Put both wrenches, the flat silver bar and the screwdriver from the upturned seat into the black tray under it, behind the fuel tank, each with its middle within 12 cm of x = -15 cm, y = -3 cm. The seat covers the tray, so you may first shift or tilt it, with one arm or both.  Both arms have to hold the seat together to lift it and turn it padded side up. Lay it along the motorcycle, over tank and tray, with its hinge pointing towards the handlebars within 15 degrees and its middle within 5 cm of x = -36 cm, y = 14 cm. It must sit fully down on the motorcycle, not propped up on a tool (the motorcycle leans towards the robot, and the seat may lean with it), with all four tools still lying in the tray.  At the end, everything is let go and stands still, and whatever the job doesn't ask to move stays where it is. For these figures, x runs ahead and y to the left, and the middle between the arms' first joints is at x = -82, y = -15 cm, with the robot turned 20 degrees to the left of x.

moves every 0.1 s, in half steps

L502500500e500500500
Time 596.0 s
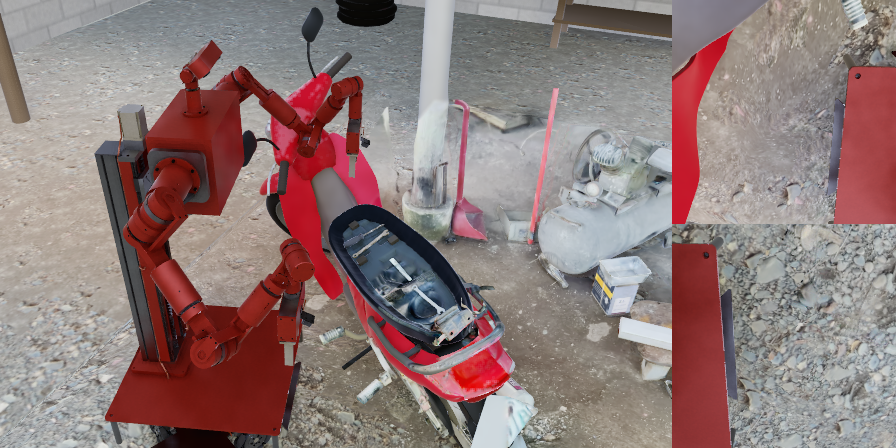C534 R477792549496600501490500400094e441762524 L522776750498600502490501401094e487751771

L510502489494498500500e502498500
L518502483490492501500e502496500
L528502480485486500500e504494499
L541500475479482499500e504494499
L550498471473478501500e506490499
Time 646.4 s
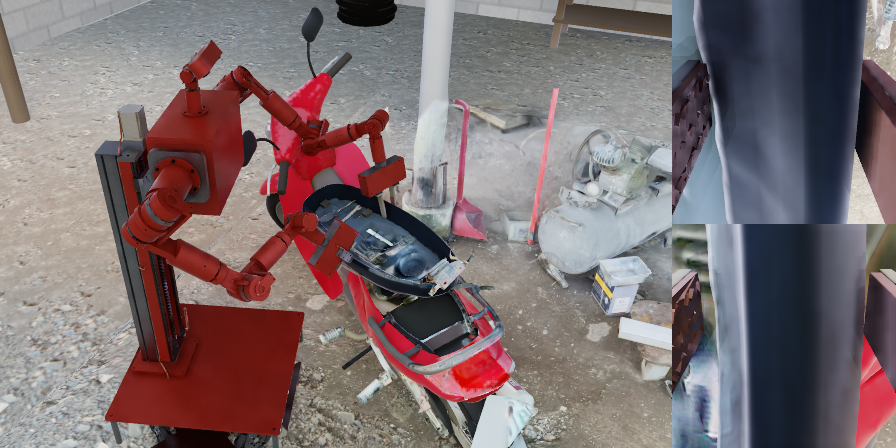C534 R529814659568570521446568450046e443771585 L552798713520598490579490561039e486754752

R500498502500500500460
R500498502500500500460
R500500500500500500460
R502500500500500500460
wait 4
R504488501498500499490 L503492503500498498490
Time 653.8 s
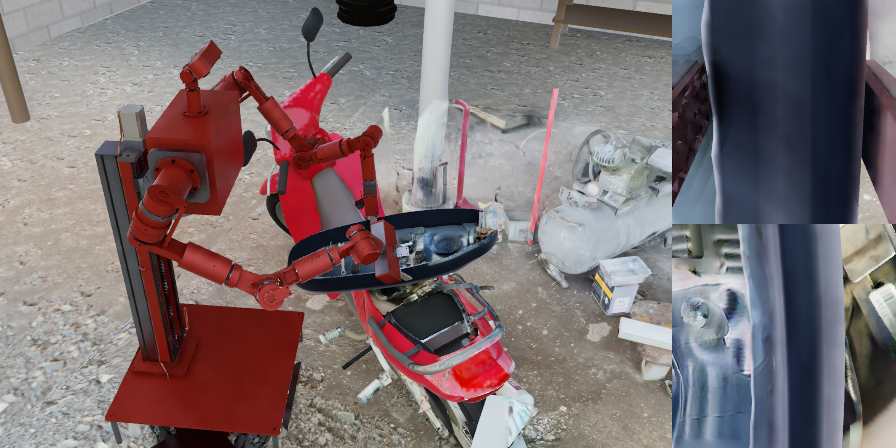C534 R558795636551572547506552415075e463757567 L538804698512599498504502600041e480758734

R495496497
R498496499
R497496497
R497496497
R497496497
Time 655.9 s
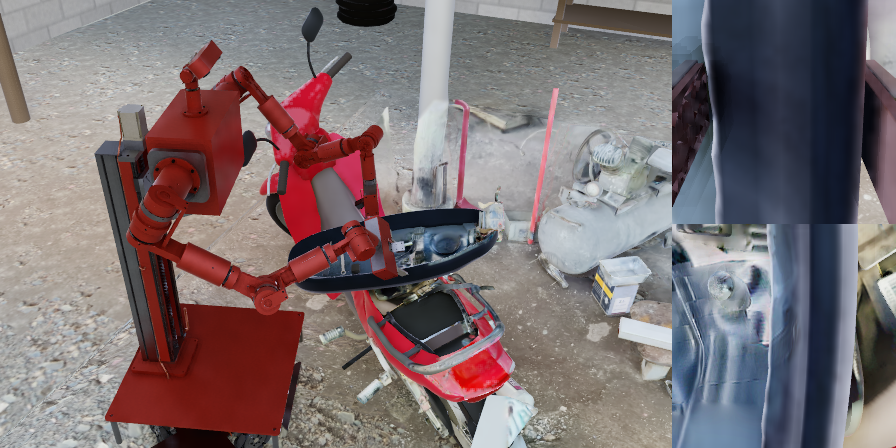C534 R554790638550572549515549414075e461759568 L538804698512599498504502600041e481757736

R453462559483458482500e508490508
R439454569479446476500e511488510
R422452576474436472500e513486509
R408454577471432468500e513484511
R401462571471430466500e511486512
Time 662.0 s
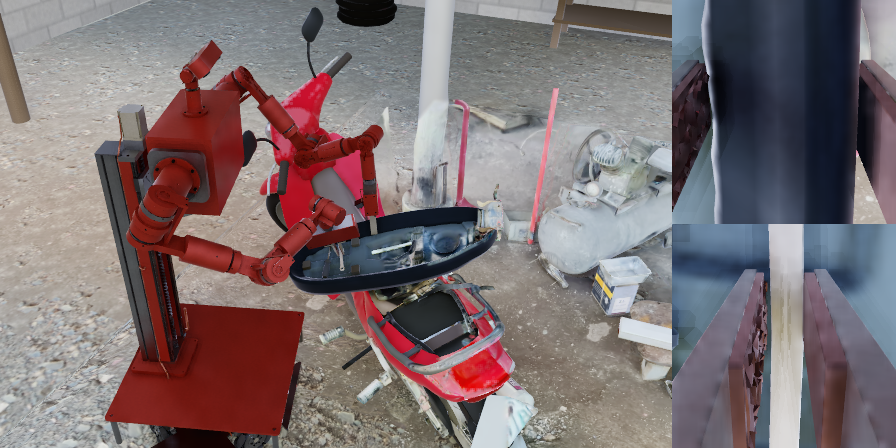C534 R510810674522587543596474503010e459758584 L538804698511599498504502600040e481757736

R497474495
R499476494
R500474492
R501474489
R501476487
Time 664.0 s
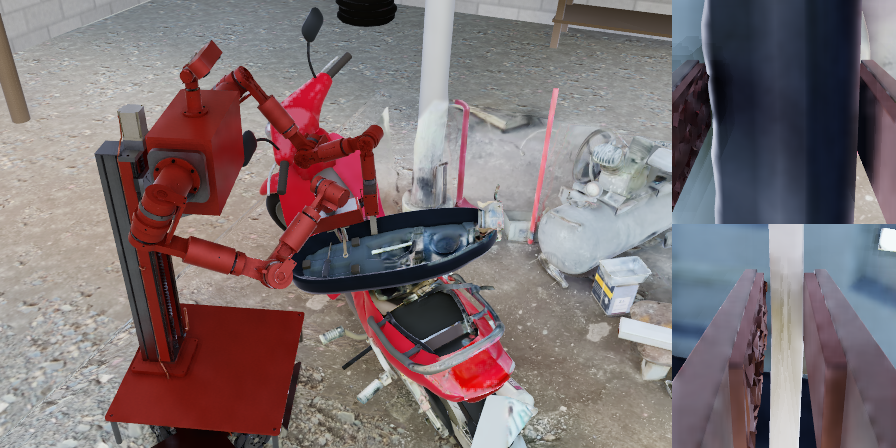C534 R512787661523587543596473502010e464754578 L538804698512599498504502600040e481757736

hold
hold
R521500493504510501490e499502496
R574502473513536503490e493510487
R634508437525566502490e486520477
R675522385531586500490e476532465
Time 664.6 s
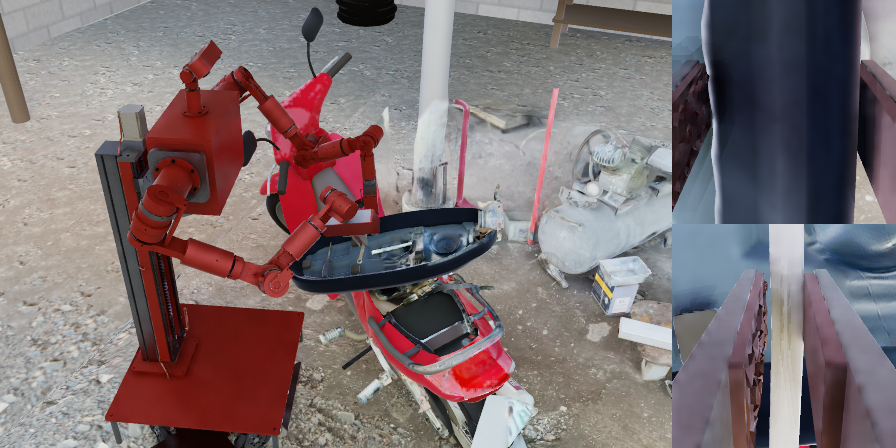C534 R532788651537582544591477466010e462757575 L538804698512599498504502600040e481757736

R682542333531596500490e474534461
R665556297529598501490e471534460
R628562290522588498490e472530462
R580556322514566497490e476522469
R542538384508538498490e482514480
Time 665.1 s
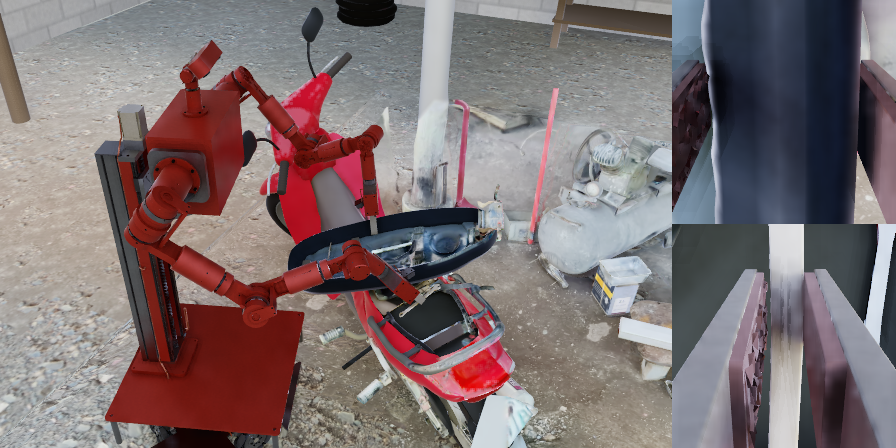C534 R566802603564574521541490409010e456764566 L538804698512599498504502600040e481757736

R513516455504514499490e494506493
R502502491
hold
hold
hold
R507510502
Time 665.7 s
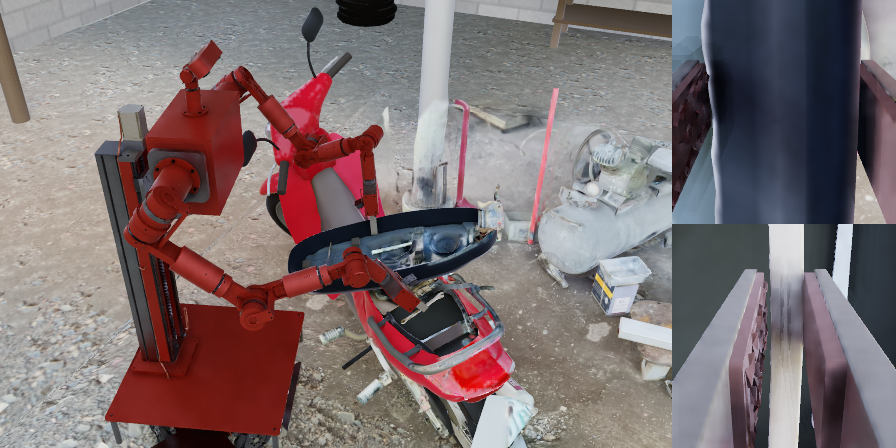C534 R567804600566573519538491408010e455765565 L538804698512599498504502600040e481757736

R513522503
R513524503
R513522503
R514522505
R516522504
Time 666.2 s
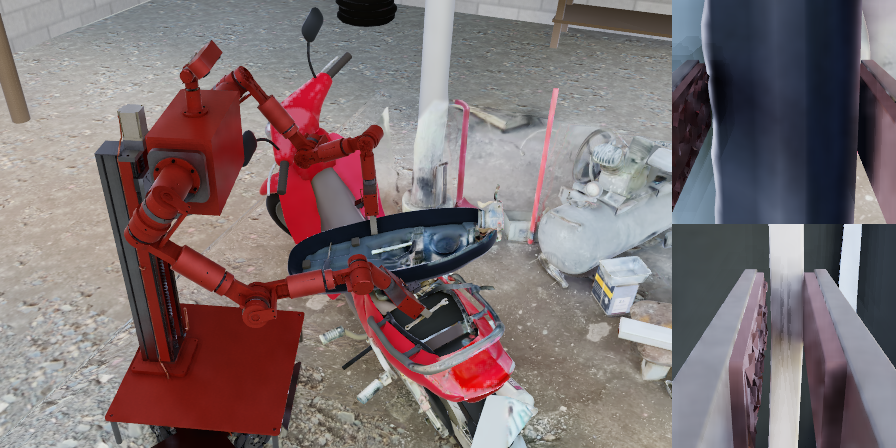C534 R571810600565573519537491408010e456764567 L538804698512599498504502600040e481757736

R516522504
R513522503
R513522503
R514522505
R516522504
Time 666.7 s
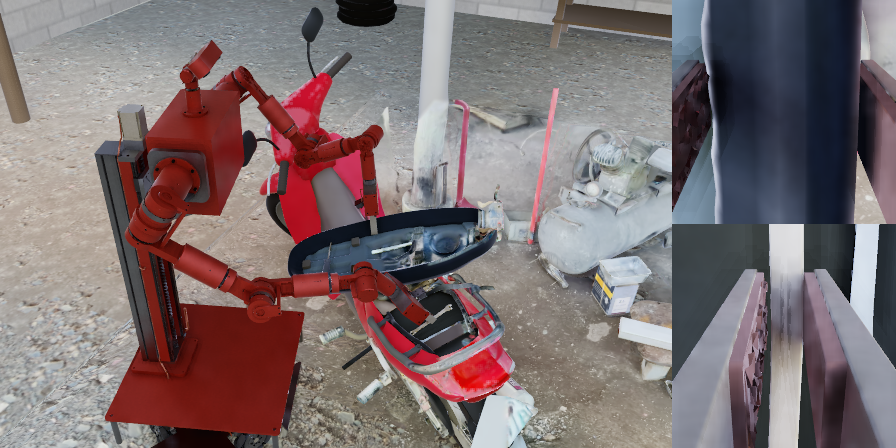C534 R574817601565573519537491408010e459761568 L538804698512599498504502600040e481757736

R513524503
R516522504
R516522504
R511512503
R502502501500500500516
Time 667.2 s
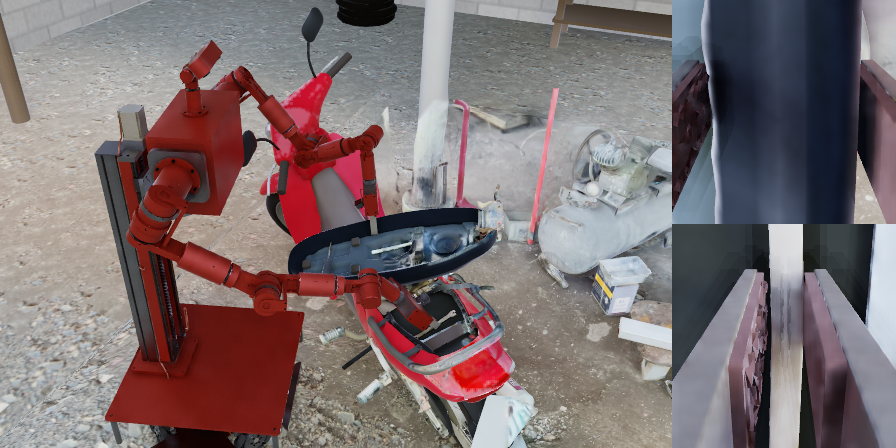C534 R577822602565573519537491408014e462758570 L538804698512599498504502600040e481757736

R500498500500500500516
R500502500498500500508
hold
hold
hold
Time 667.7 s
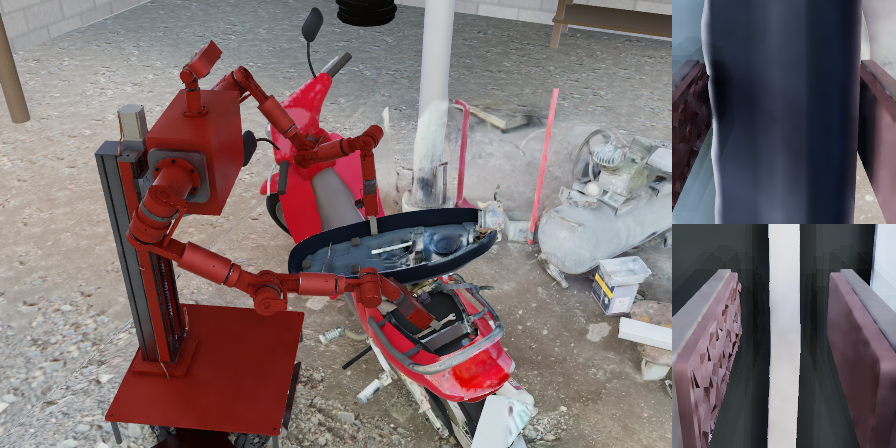C534 R578822602566573519537491408025e462758570 L538804698512599498504502600040e481757736

R496490499
R491478498
R491474496
R488476495
R489478497
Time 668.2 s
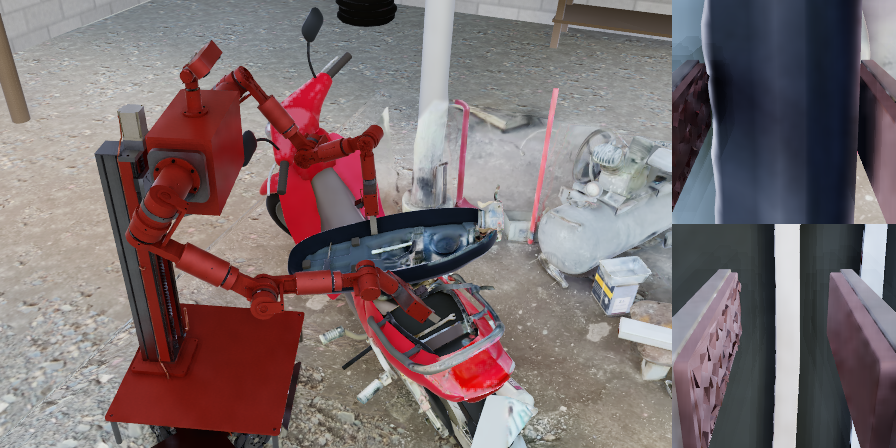C534 R576815603566573520538491408025e460760569 L538804698512599498504502600040e481757736

R491478496
R493478496
R491478496
R489476497
R491476496
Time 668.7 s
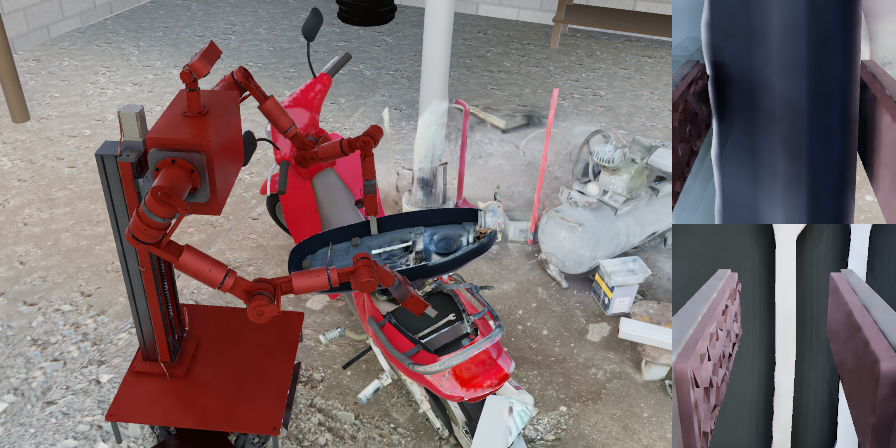C534 R573809602566573519538490408025e458761568 L538804698512599498504502600040e481757736

R491476496
R491476496
R491476496
R491474496
R491474496
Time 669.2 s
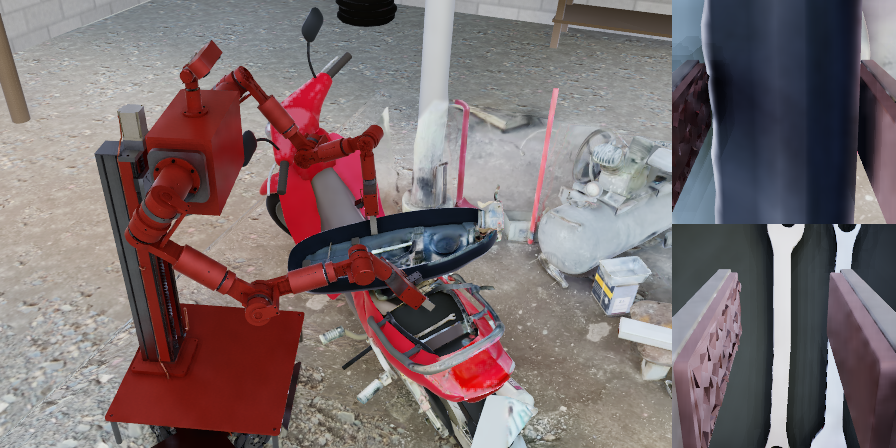C534 R571802601566573520538490408025e458762566 L538804698512599498504502600040e481757736

R493486498
hold
hold
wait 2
R493488529502492500500e501498504
R466458608501474498500e502498516
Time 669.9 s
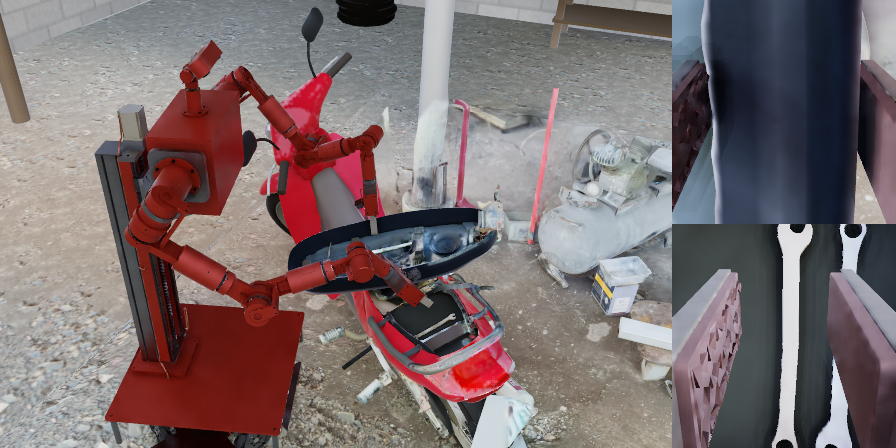C534 R568799606565573523542491410025e457762567 L538804698512599498504502600040e481757736

R416426697499452494500e504496532
R352410761494432493500e505494544
R288422769488420495500e505490550
R365462648493452498500e501494529
R344480623489450497500e501494527
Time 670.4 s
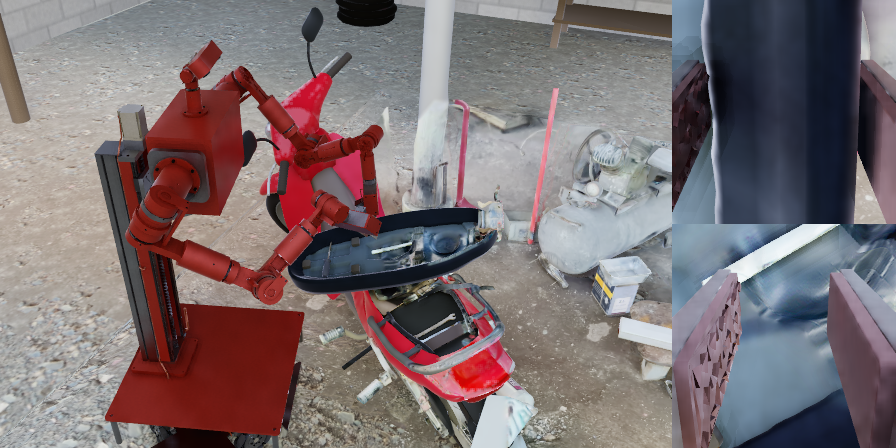C534 R529782661547573550583484446025e458761577 L538804698512599498504502600040e481757736

R270486640480430495500e501492535
R265494614480432495500e501492535
R356506549487460497500e501494518
R446504516494484500500e500498508
R492500502
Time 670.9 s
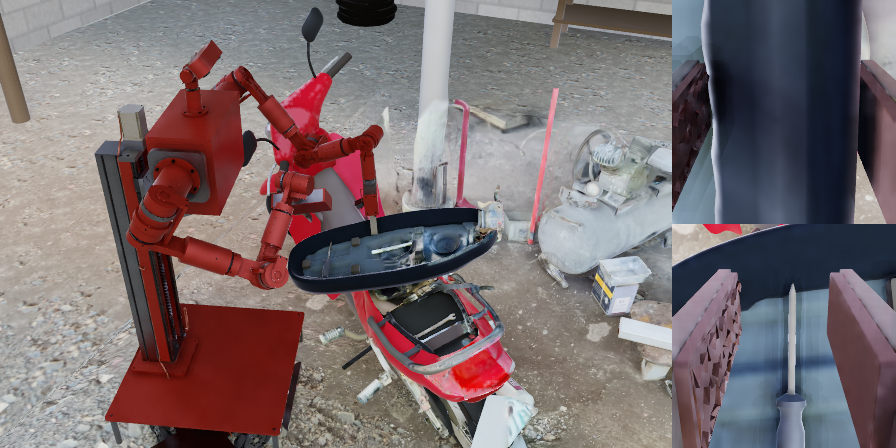C534 R491781679528578556596477484025e459759582 L538804698512599498504502600040e481757736

hold
hold
hold
R501512496500500500518
R504522491498502500518
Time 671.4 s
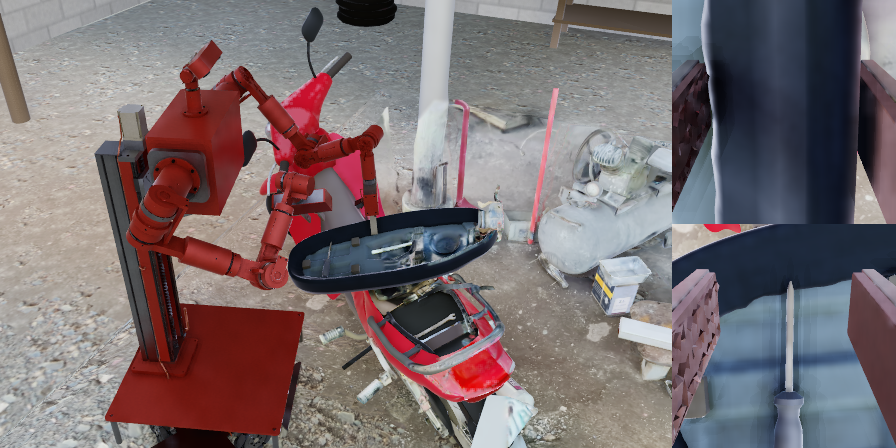C534 R492782679528578556596477483040e458760582 L538804698512599498504502600040e481757736

R505526488496502501505
R505526488
R505526488498500499500
R503526489496502499500
R503526489
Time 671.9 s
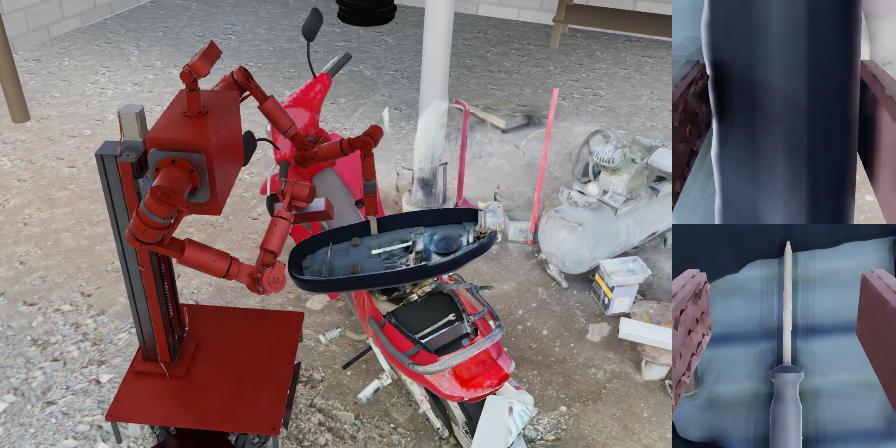C534 R493789676529580553596477483043e457762579 L538804698512599498504502600040e481757736

R504518493
R504520491498500500500
R503524489496500501500
R505526488
R506524490496502501500
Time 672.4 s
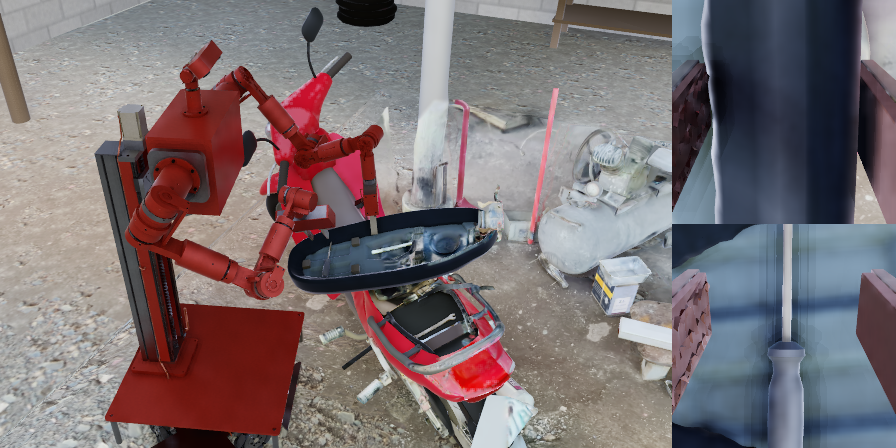C534 R494795673529581551596477483043e455764577 L538804698512599498504502600040e481757736

R505526488
R503526489
R505526488496500501500
R504518491
R502518493
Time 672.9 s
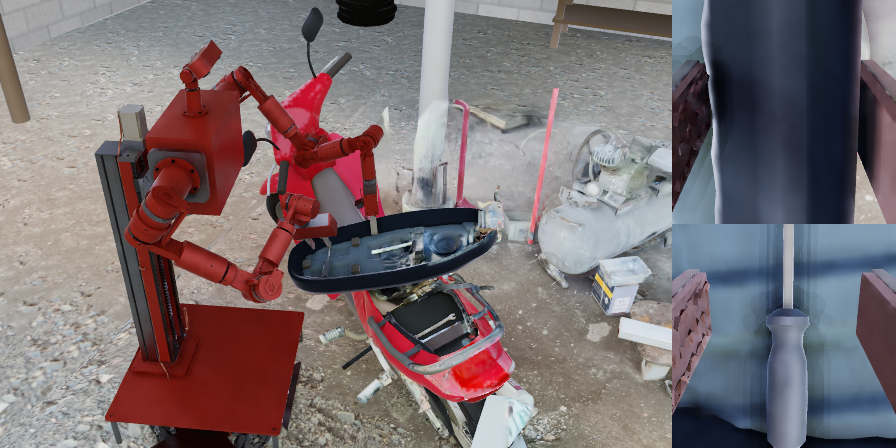C534 R495801670528583548596477483043e454765575 L538804698512599498504502600040e481757736

R504524491498502500500
R505526488
R506526490496500501500
R505526488
R503526489496502501500
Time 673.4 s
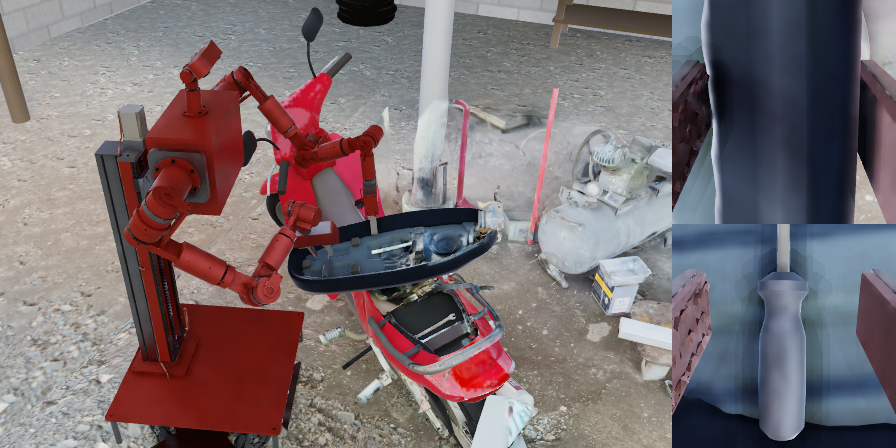C534 R497808667528584546596477483043e453766573 L538804698512599498504502600040e481757736

R504526491
R503514495
R504516501
R506522507
R506526509
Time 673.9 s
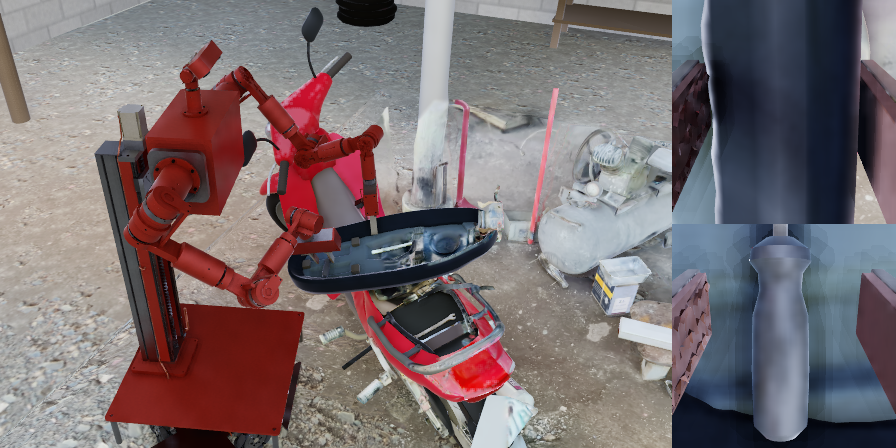C534 R498813667528585545596477482043e452768573 L538804698512599498504502600040e481757736

R508526508e486508516
R508526508498500500500e484508519
R506520507
R501508506500500500460
R500502502500500500460
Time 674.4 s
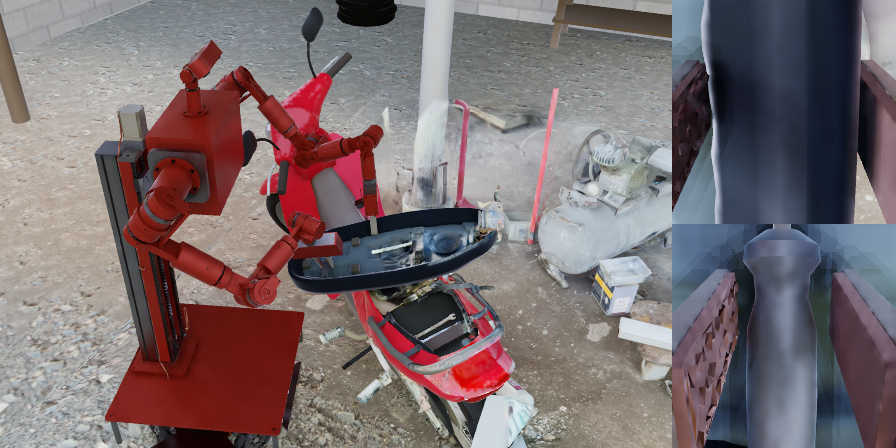C534 R499818668528585544596477482024e449769576 L538804698512599498504502600040e481757736

R500500500500500500473
R500500500500500498480
R500500500500500500480
R502500500500500500480
R498488499
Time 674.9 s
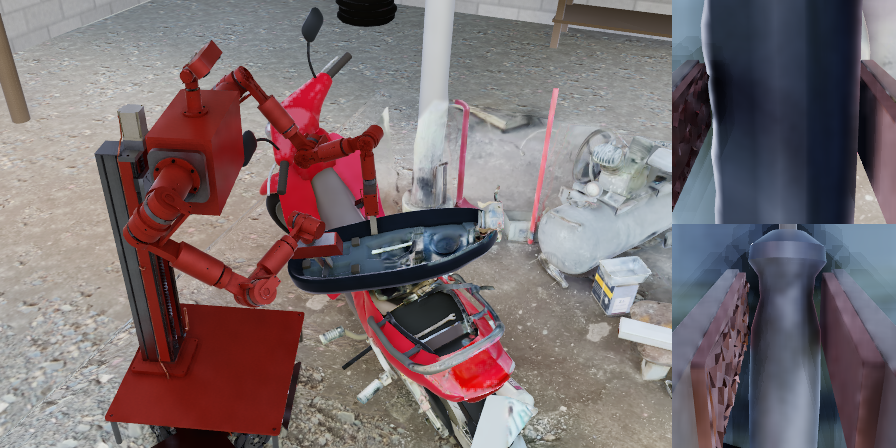C534 R499818668528585544596477483020e449769576 L538804698512599498504502600040e481757736

R497476497
R497474495
R497474495
R497474495
R497472497
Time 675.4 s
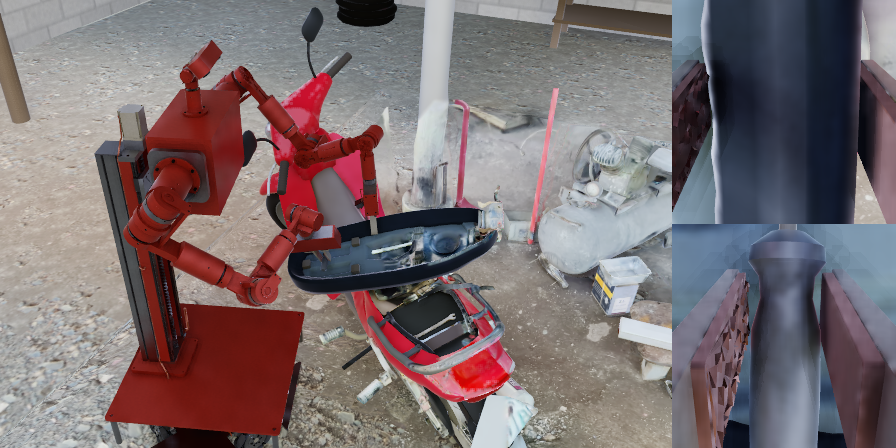C534 R498811668528585544596477483020e451768576 L538804698512599498504502600040e481757736

R497472497
R497480497
R499480496
R499476494
R498474492
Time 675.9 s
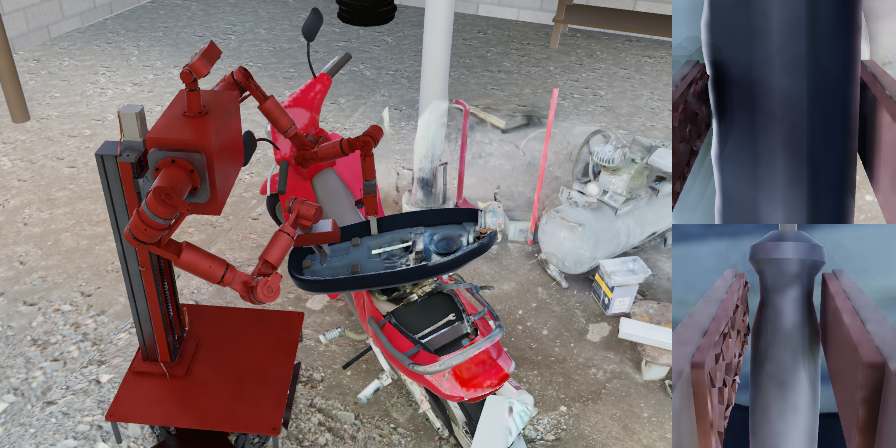C534 R497805667528585544596477483020e453766575 L538804698512599498504502600040e481757736

R498474492
R498474492
R500472492
R500474492
R498474492
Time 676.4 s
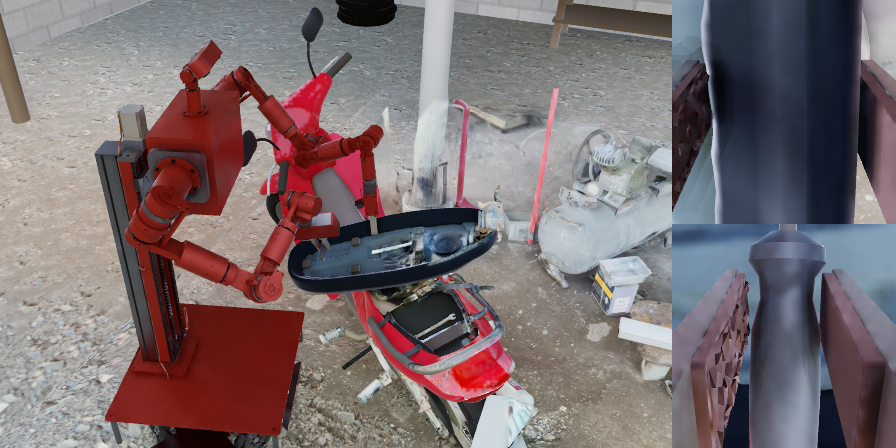C534 R497798664528585544596477483020e456764575 L538804698512599498504502600040e481757736

R499474490
R503476487
R504476484
R504476484
R505476486
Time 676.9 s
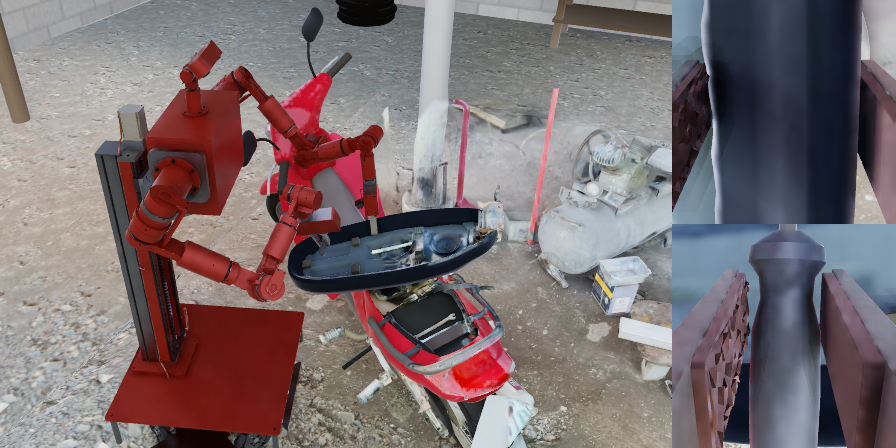C534 R498791661528585544596477483020e458762574 L538804698512599498504502600040e481757736

R505476486
R505476486
R504476484
R502486491
R501496498
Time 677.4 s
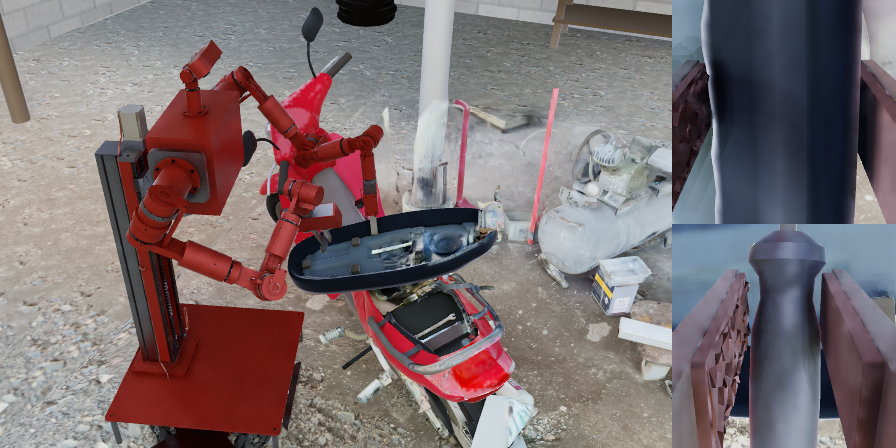C534 R498786658528585544596477483020e460760572 L538804698512599498504502600040e481757736

hold
hold
hold
R508502492502506501490 L502500500500500500536
R516504483504512501490 L502500500500500500536
R520504480506514500490 L500500500500500498528
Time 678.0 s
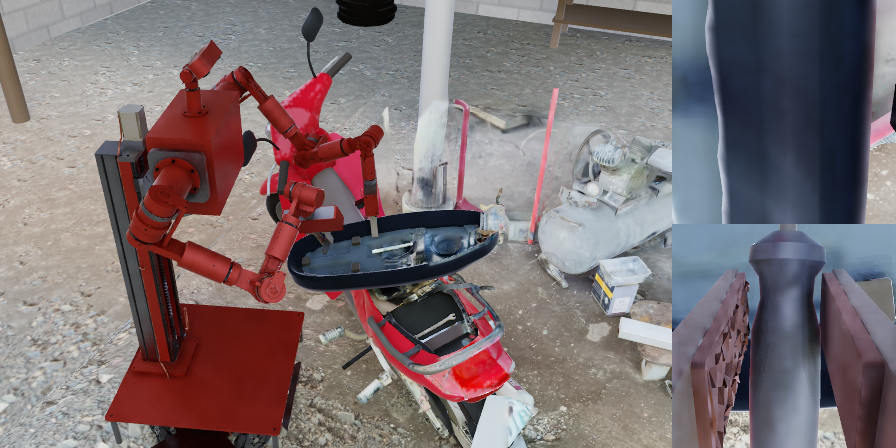C534 R500787655530585544595478477020e460761571 L538804698512599497505502600071e481757736

R520506480506516500490 L500500500500500500508
R518504483504514499490
R514502488502508500490 L498488500
R512502489502508501490 L496478501
R512504489504508501490e485514500 L498472500
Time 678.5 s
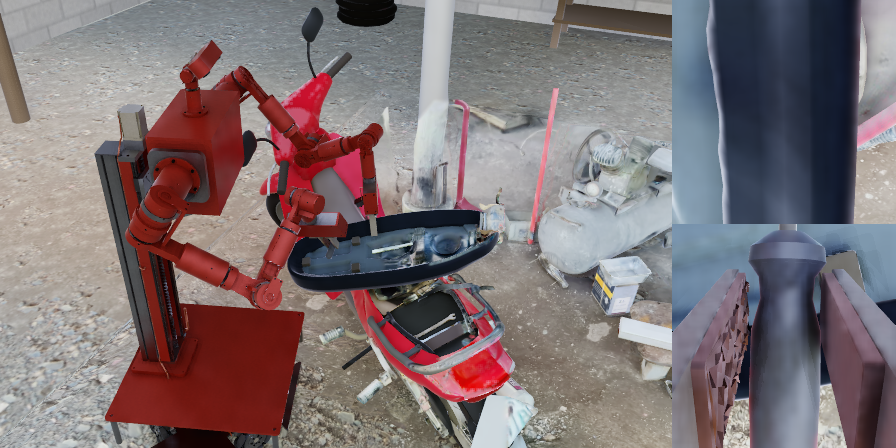C534 R505787652535583543592479467020e458763568 L538801698512599498505502600075e482756736

R512504489504508499490e484514500 L498472500
R510504489502508500490 L498472500
R512502489502510501490 L496472499
R512502489504510501490 L496472499
R512502489504508499490 L498472500
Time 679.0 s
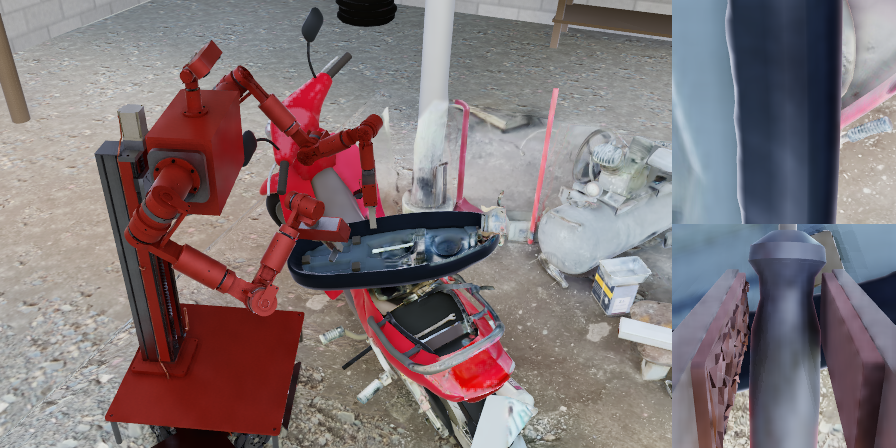C534 R507788649538582543589480459020e455765567 L537794698512599498505502600075e484754735

R512502489502508500490 L505474505500500500510
R512502489502508501490 L510476508500500500510
R512502489504508501490 L512476507
R512504489504508499490 L512476507
R512504489502508500490 L512476507
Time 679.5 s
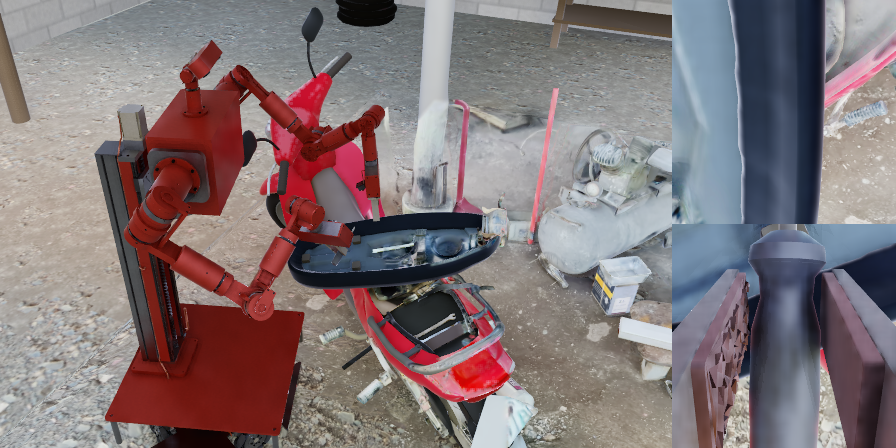C534 R510789646541581542586482452020e453767566 L539787699512599497505502600085e487749735

R512502489502508501490 L515476509
R512502489504508501490 L515476509
R510502489504508499490 L513476509
R510504489502508500490 L514484513
R512504489502510501490 L517490518
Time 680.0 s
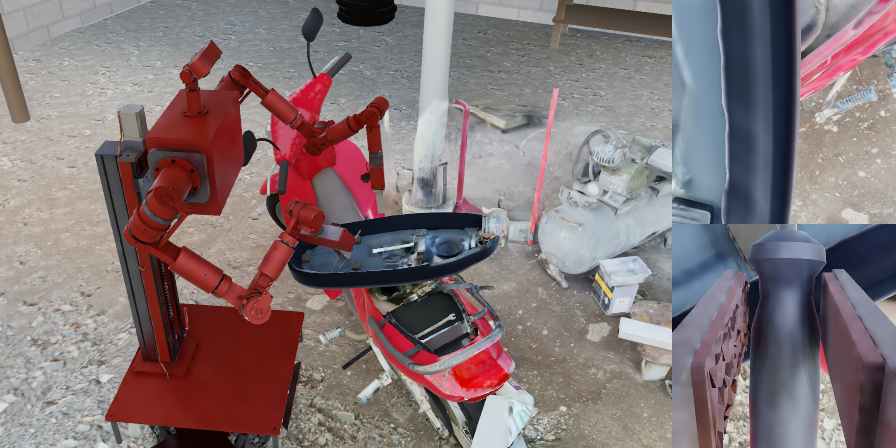C534 R513789643544580541582484445020e452768564 L543782702512599497505502600085e491745736

R512502489502510501490 L518490520
R512502489504508499490 L518490520
R512502489504508499490 L520490520
R512504489502508501490 L518492520
R512504489502508501490 L518490520
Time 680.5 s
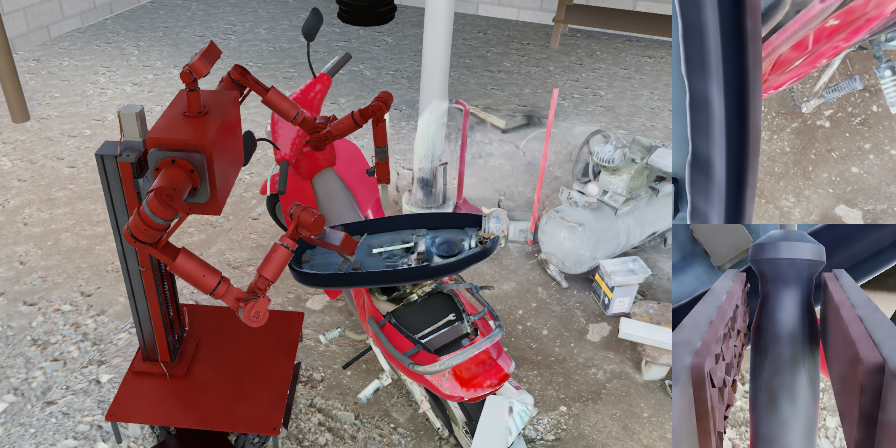C534 R516790640547579540577486438020e451769563 L547779708512599497505502600085e493742739

R512502489504508499490 L517490518
R515504486504512499490 L509494510
R520506482504514501490 L502500501
R520504482504514501490
R520506480504514501490
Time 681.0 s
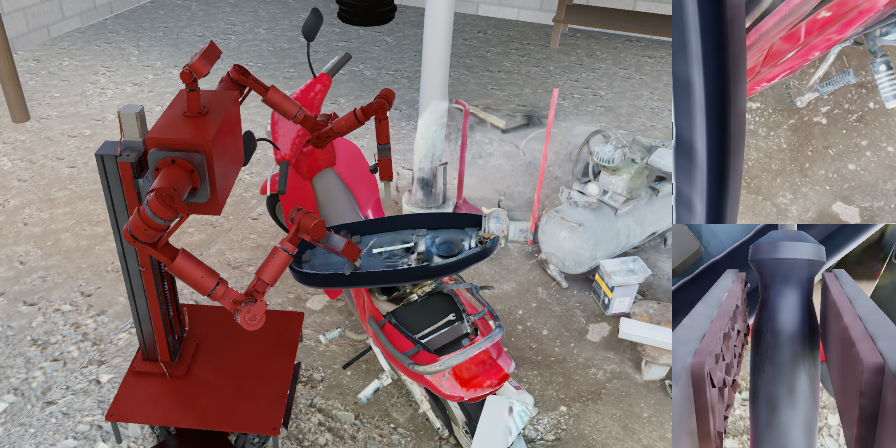C534 R521791636551577537569489429020e449770563 L549778709512599497505502600085e494741740

R517506485504510501490
R517506487504510499490
R521508486504512499490
R523510484504512501490
R523510486504512501490
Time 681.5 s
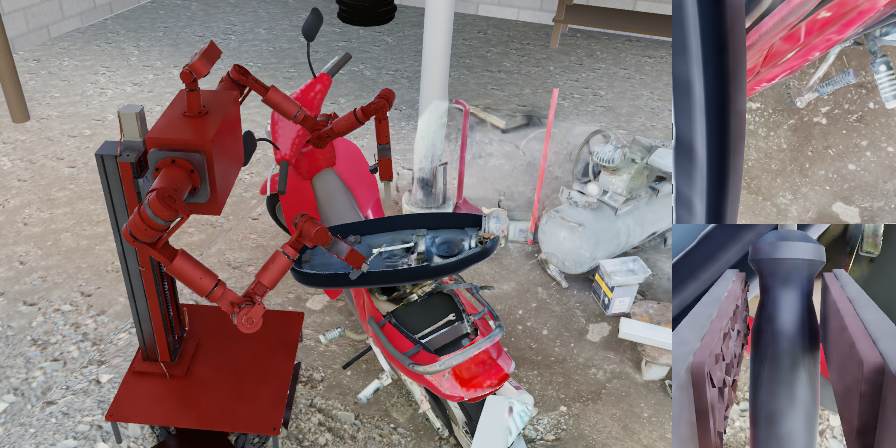C534 R526793632555576535561492421020e447771562 L549778709512599497505502600085e494741740

R523510486504514501490
R518506489504510501490
R518508491504508499490
R522512490504510499490
R524514490504510501490
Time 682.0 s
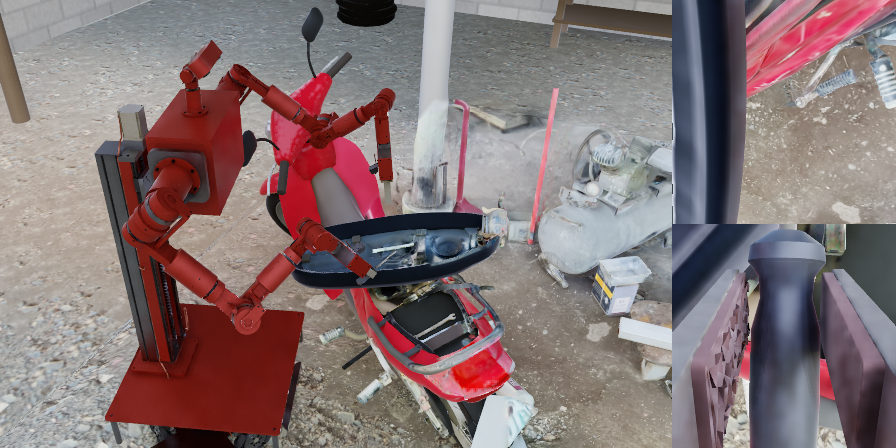C534 R532796629558575532553495415020e446771562 L549778709512599497505502600085e494741740

R522512490504510501490
R522510490502510500490
R523510492502510500490
R519508493504508501490
R519510493504508501490
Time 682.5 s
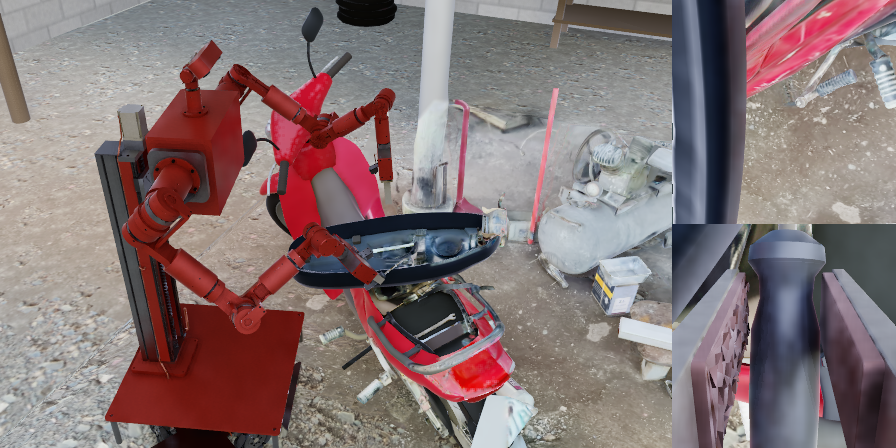C534 R538799626560574529545498411020e446771563 L549778709512599497505502600085e494741740

R523512492502510500490
R523512492502508500490
R523512492504508501490
R525512492504510501490
R525512494504510499490
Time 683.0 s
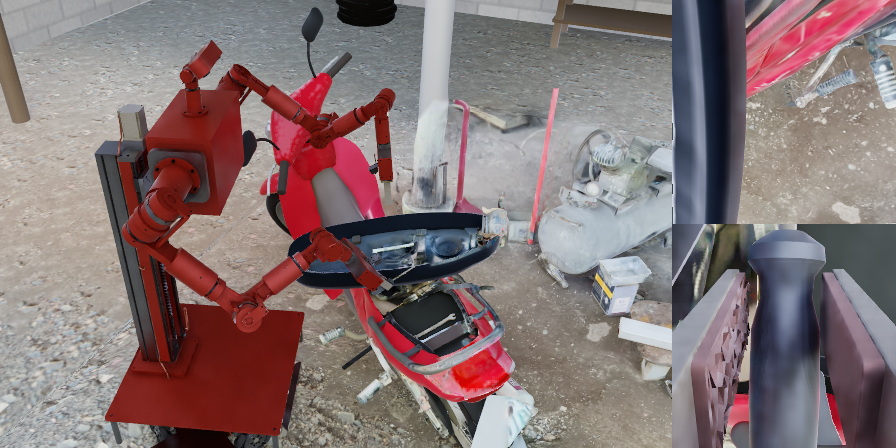C534 R544803624562574526537501407020e447771565 L549778709512599497505502600085e494741740

R523512494504510499490
R523512492502508500490
R523512492502508500490
R525512492504510501490
R523512492504510501490
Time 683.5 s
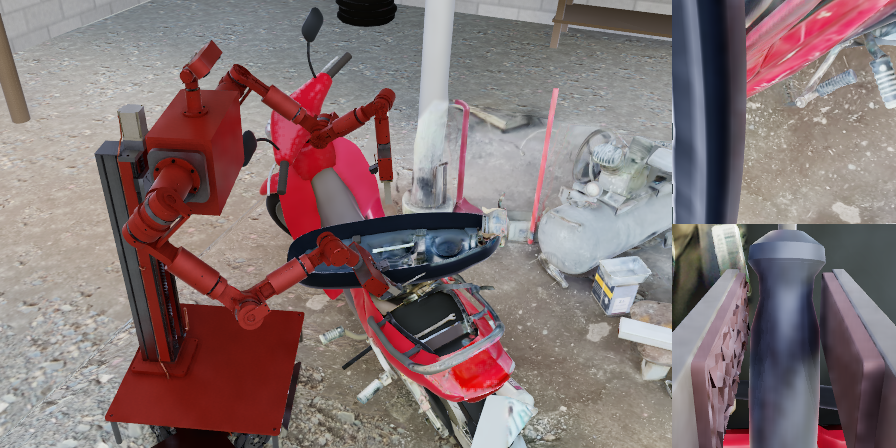C534 R550806622564573522528504404020e448770567 L549778709512599497505502600085e494741740

R523512492502508500490
R523512494502508500490
R525512492504510501490
R517506496502506500490
R514510498502504500490
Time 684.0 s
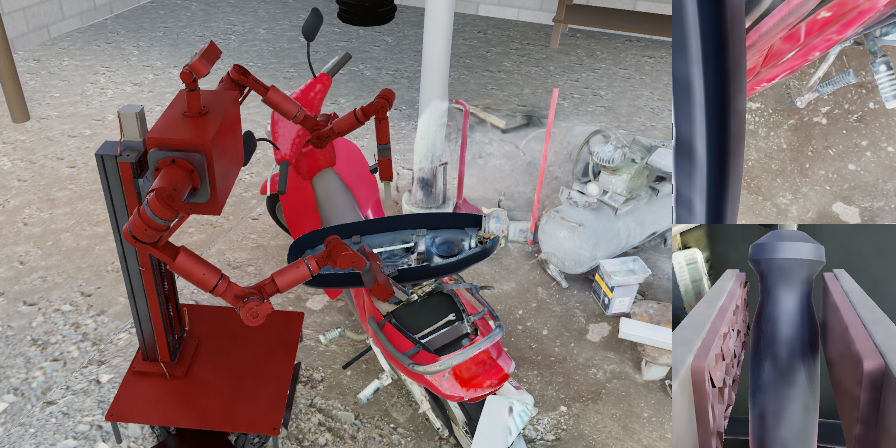C534 R556809620566573519522507403020e450769569 L549778709512599497505502600085e494741740

R518518499
R520520497502504500490
R520518499502506500490
R518518499
R520518499502504500490
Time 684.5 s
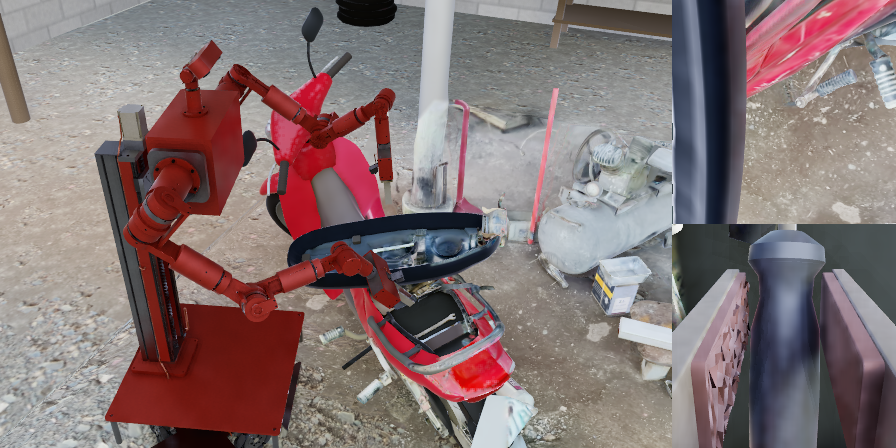C534 R561815619567572518517508402020e452767571 L549778709512599497505502600085e494741740

R520520497
R512512499
R511512501
R513520503
R513522503
